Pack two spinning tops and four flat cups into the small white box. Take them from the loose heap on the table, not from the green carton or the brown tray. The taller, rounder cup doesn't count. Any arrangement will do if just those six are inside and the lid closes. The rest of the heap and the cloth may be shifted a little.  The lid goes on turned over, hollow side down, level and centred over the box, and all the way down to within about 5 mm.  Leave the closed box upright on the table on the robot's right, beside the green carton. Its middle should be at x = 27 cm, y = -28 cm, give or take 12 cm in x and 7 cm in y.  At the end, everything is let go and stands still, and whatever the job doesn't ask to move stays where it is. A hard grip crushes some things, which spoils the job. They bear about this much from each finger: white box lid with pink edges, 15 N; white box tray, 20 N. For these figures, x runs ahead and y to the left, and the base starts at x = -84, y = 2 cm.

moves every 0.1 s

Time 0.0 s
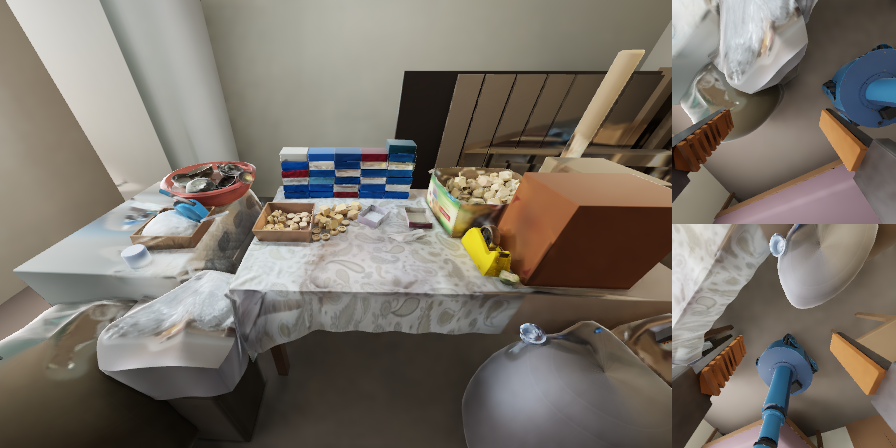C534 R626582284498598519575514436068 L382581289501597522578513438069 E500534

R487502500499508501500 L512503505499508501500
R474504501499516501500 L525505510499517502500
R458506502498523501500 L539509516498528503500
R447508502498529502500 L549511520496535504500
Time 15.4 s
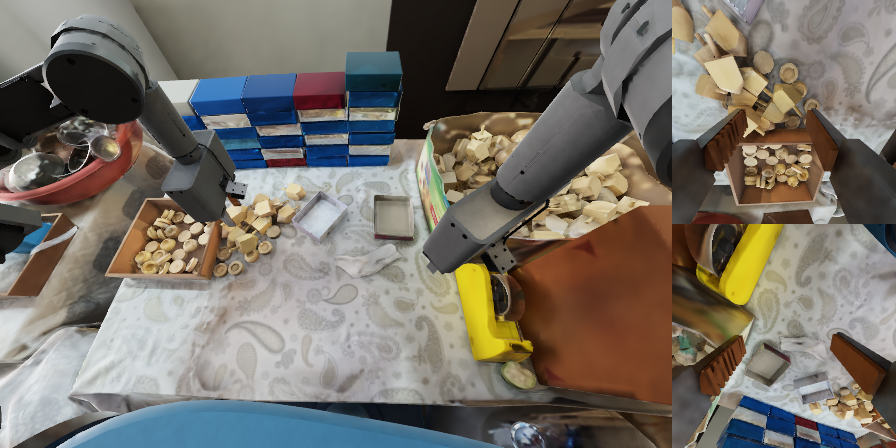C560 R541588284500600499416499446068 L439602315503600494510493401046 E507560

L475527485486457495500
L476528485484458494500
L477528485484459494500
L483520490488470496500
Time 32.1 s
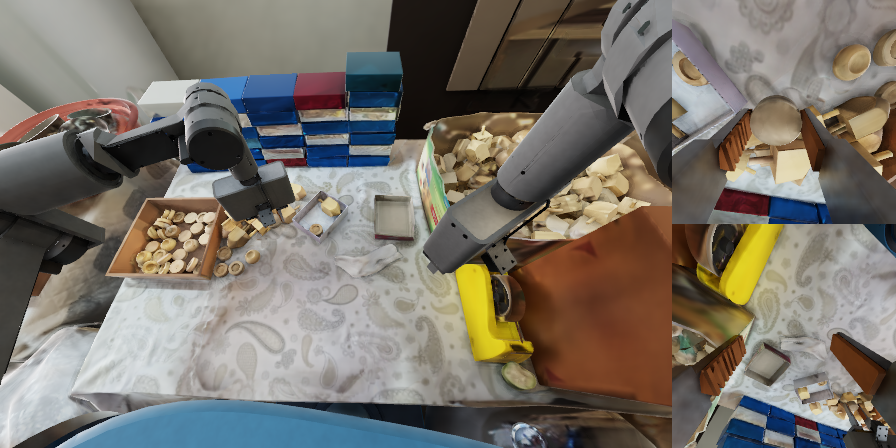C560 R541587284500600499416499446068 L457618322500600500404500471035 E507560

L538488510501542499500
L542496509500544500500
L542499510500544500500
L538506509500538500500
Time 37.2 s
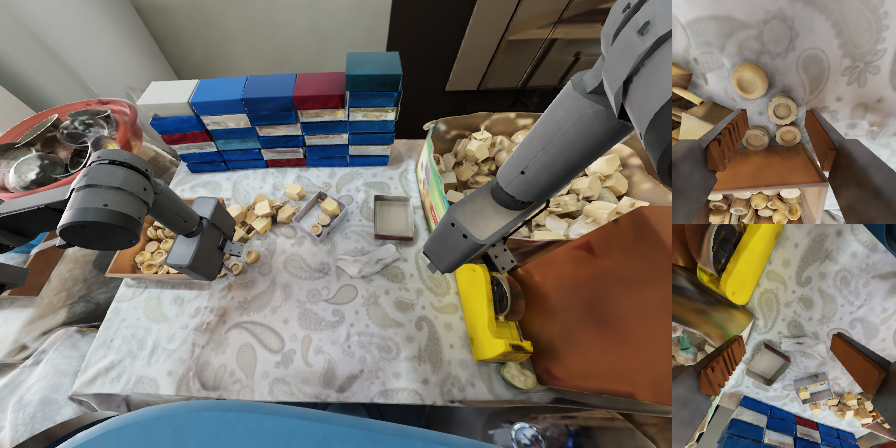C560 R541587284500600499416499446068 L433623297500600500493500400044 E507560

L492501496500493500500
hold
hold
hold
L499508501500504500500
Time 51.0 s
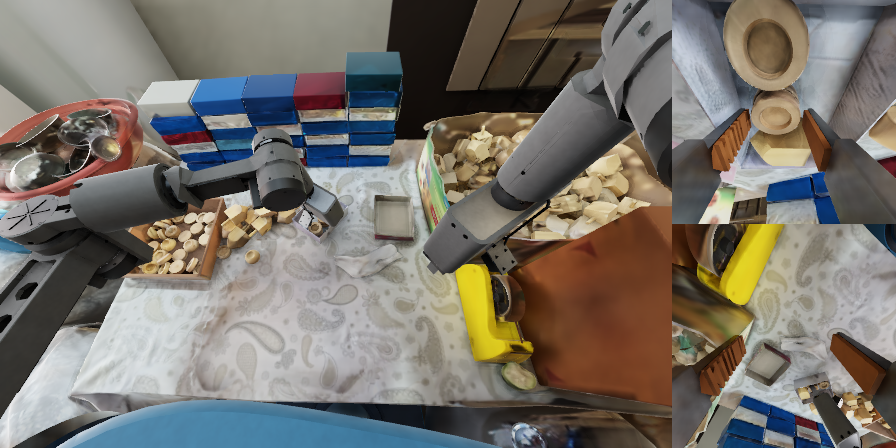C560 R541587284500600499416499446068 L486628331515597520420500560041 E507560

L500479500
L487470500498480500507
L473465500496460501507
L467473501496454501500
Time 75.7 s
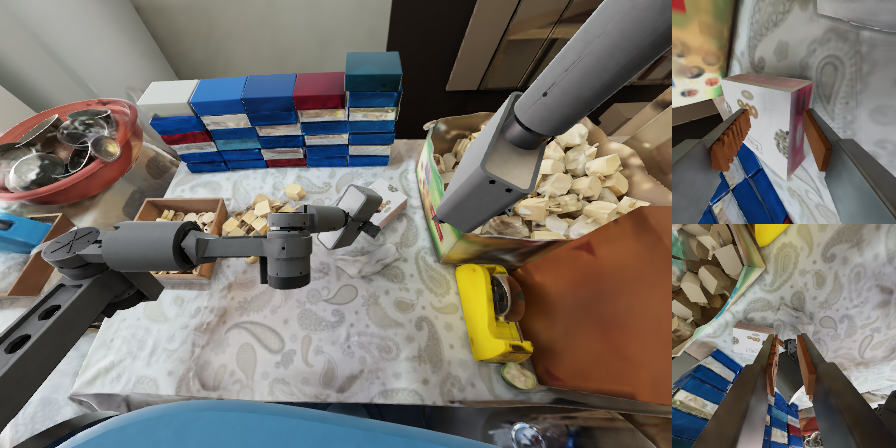C560 R537578298487599507447499416014 L517624326549575545445567450041 E507560

L500502500
L500502500
L500502500
L500502500
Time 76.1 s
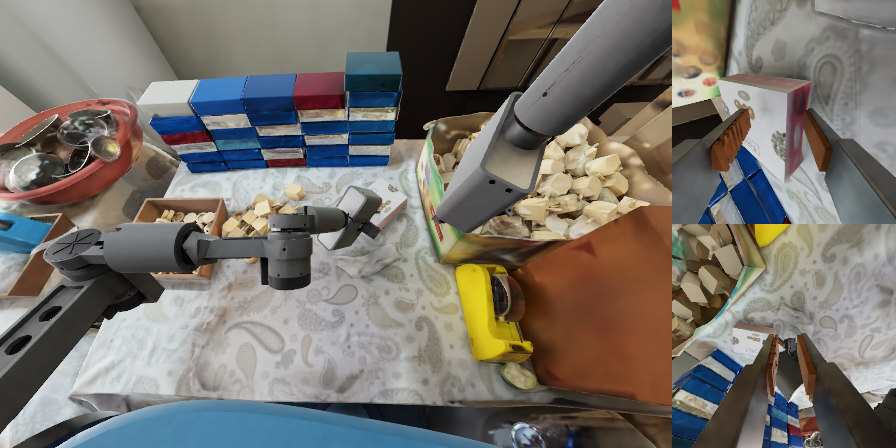C560 R537578298487599507447499416014 L517625326549575545445567450041 E507560

L500502500
L500502500
L500502500
L500503500
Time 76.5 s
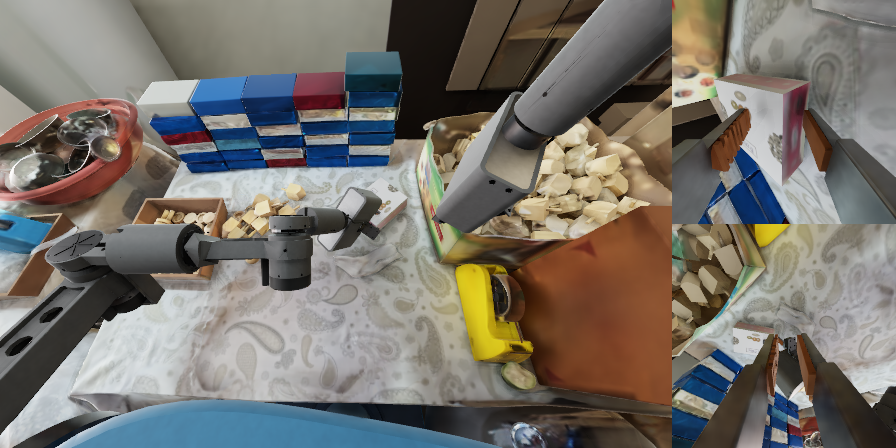C560 R537578298487599507447499416014 L517626326549575545445567450041 E507560

L500503500
L500502500
L500502500
L500502500
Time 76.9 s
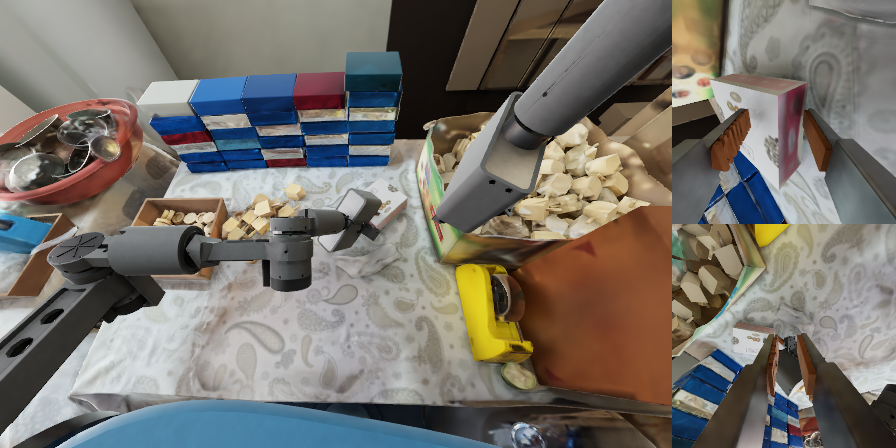C560 R537578298487599507447499416014 L517627326549575545445567450041 E507560

L500502500
L500502500
hold
hold
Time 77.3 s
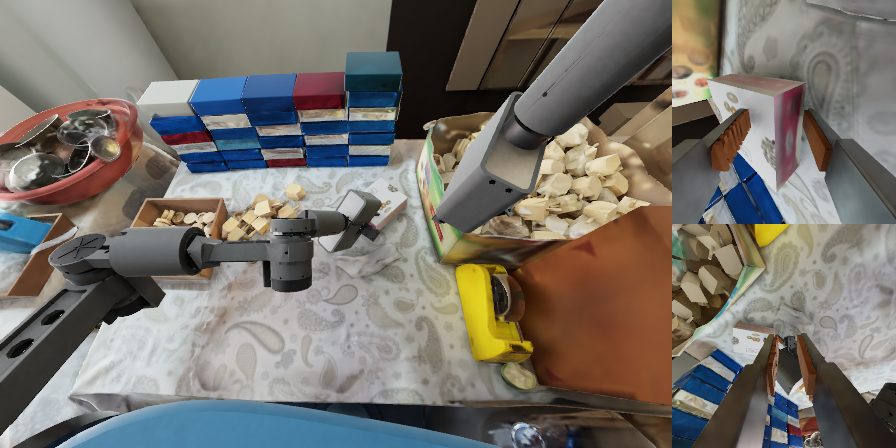C560 R537578298487599507447499416014 L517628326549575545445567450041 E507560

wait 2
L493491493
L485482487
L477481482
L473482477
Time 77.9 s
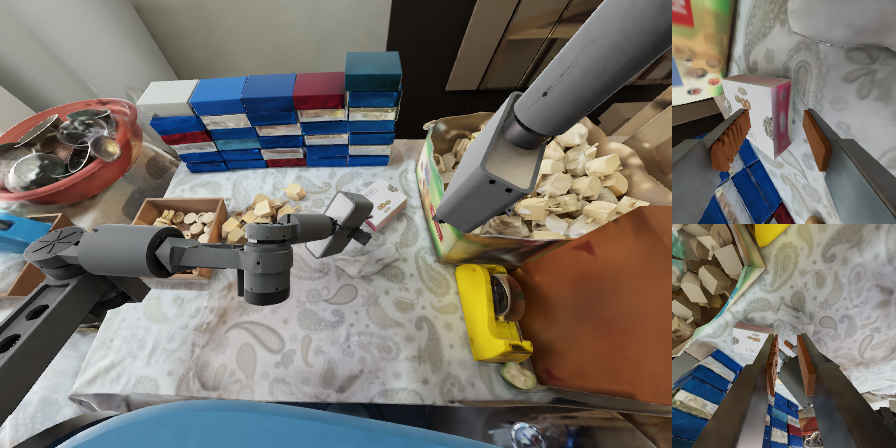C560 R537578298487599507447499415014 L510621319549574545445567450041 E507560

L478486482
L485491489
L493496495
L498499499
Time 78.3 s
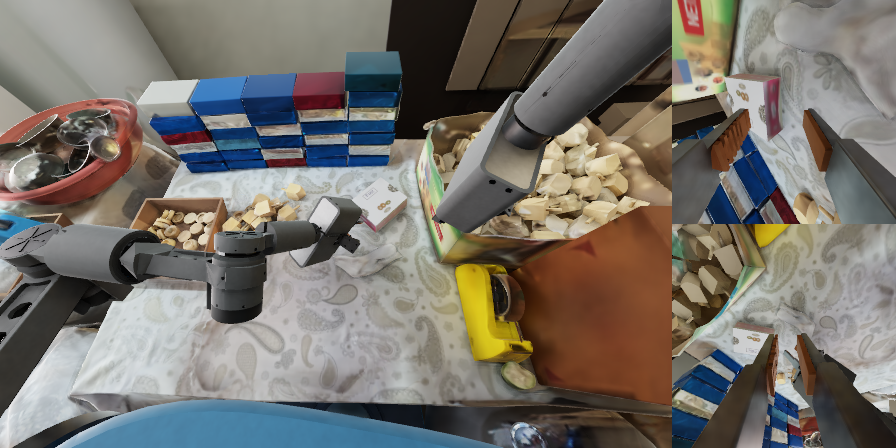C560 R537578298487599507447499415014 L505617315549574545445567451041 E507560

hold
hold
hold
hold
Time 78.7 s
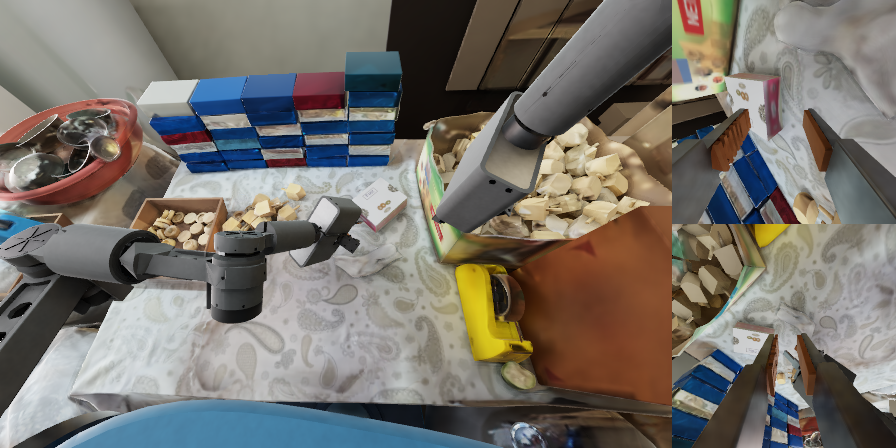C560 R537578298487599507447499415014 L505617315549574545445567451041 E507560

hold
hold
hold
hold
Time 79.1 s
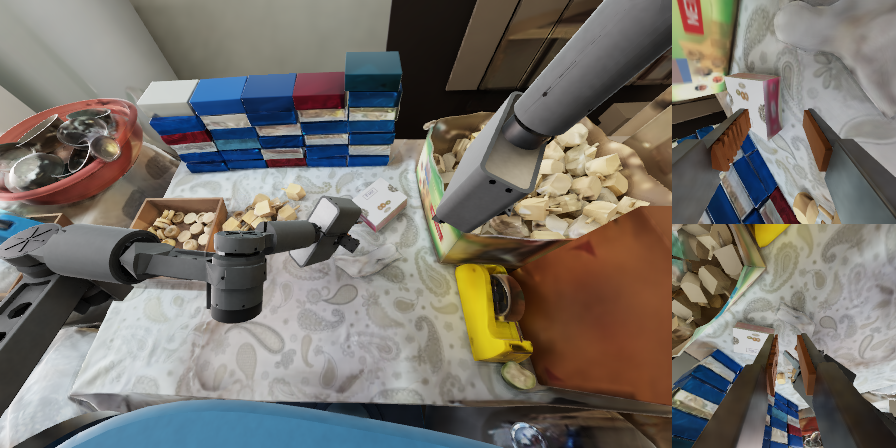C560 R537578298487599507447499415014 L505617315549574545445567451041 E507560

hold
hold
hold
hold
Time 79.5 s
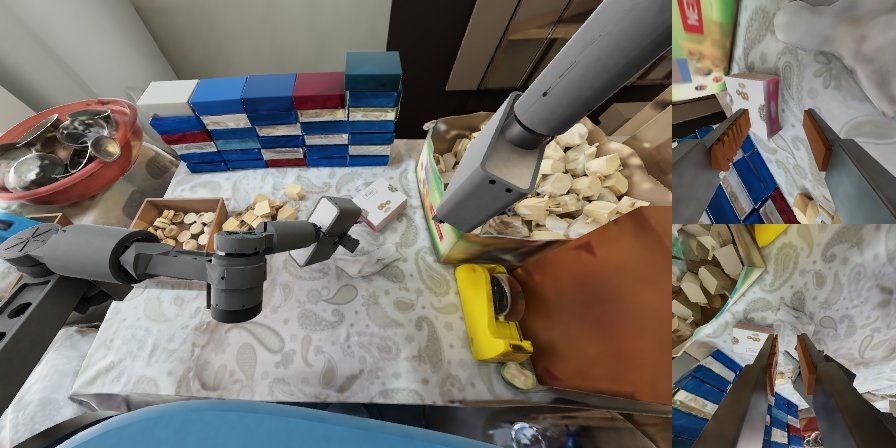C560 R537578298487599507447499415014 L505617315549574545445567451041 E507560

done
